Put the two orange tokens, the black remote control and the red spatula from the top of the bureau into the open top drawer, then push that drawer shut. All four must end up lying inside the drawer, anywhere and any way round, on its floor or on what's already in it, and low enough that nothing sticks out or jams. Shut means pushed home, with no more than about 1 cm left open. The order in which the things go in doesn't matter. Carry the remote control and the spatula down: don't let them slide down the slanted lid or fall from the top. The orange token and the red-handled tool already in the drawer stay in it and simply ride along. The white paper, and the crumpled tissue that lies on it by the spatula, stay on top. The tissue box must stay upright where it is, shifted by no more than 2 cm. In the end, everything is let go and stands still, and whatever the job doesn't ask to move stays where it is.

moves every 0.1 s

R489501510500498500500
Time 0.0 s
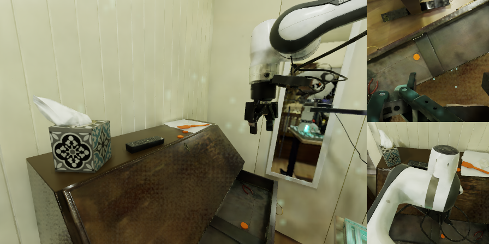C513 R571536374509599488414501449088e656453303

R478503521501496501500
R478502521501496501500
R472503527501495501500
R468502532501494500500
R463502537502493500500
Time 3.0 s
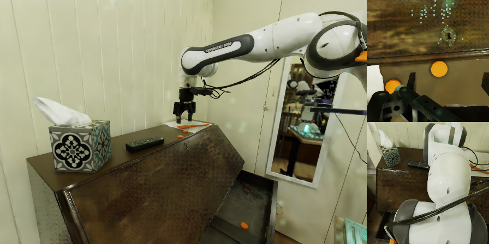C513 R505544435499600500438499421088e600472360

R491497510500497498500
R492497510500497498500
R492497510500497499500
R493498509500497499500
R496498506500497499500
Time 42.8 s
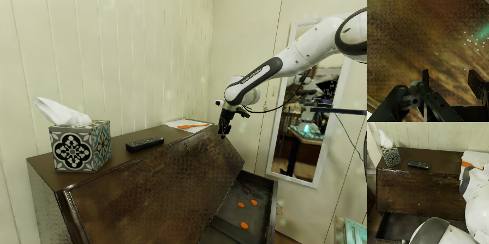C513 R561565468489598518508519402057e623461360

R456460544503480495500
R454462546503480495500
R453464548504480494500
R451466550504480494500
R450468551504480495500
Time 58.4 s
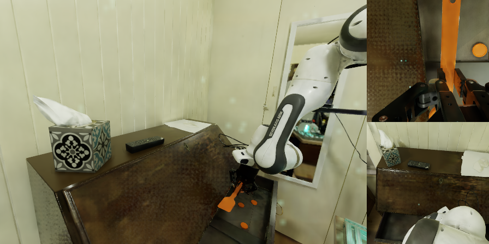C513 R571617405479597515574526438019e621461358

R517542475
R516535479
R514539483
R513541488
R511542492
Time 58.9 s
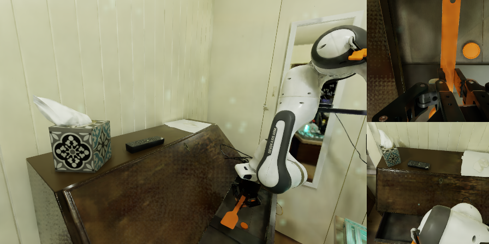C513 R574630399479597515575526439019e615470369

R510539493
R508535495
R507529497
R506523498
R506518498
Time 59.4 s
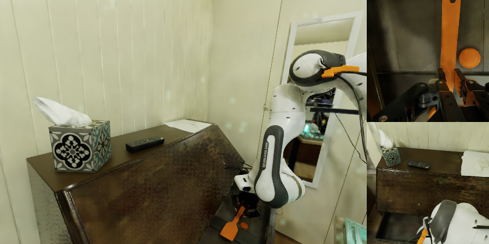C513 R575644398480597515575525438019e609483380

R506513498
R506510498
R506508497
R506508497
R506508497
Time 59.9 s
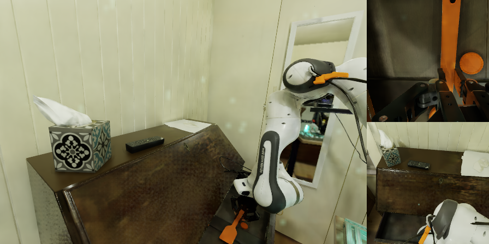C513 R575648398480597515574525438019e608488382

R506506496
R506502496
R505499496502497500490
R505497497502497500490
R506496497
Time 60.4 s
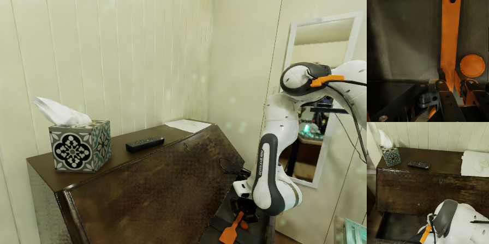C513 R574650398480597515575525438019e607490384

R506496496
R506497495
R505497494
R503497495
R501498497
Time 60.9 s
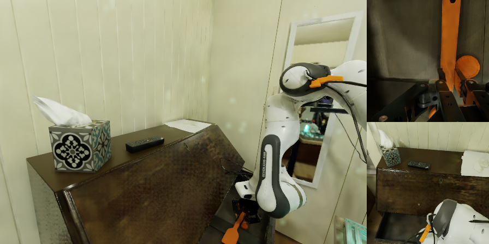C513 R576650397480597516577526441019e606490383

R500498499
R499498500
R499498501
R499498501
R500498501
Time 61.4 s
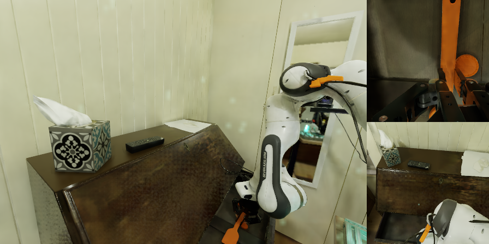C513 R576650397480597516576526440019e606490383

R500498501
R500498501
hold
hold
hold
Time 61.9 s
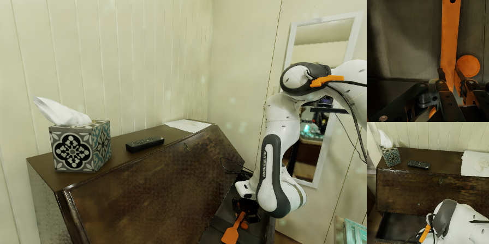C513 R576649398480596517576526440019e606490383

hold
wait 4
R500500500499500500540
R500500500499500500540
R500483500499500500540
R501466499499500500540
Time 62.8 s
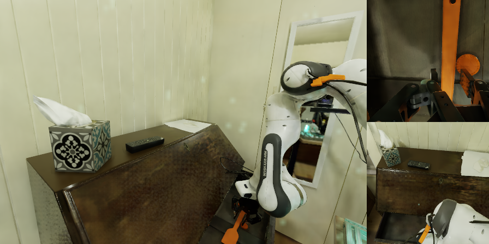C513 R576649398479596516576526440036e607489383

R500444499499500500540
R500427498499500500540
R493417497499500500534
R489412496500500499525
R478416495499500498517
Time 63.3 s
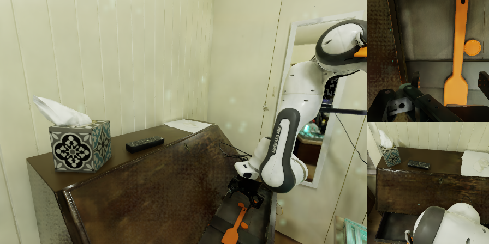C513 R571624398479597515576526440084e615466363

R468422494499500497508
R457431495498501497500
R448440496498501497500
R439446497498501497500
R435450500498501497500
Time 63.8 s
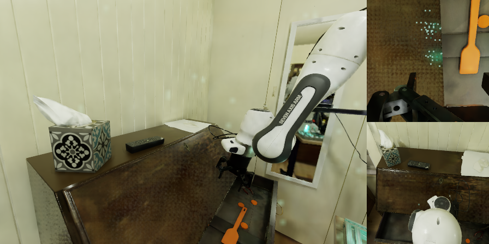C513 R557601395483598513576522439088e623453339

R434453502497501497500
R432455503497501498500
R430456503496500498500
R428457501496500498500
R426457501495500497500
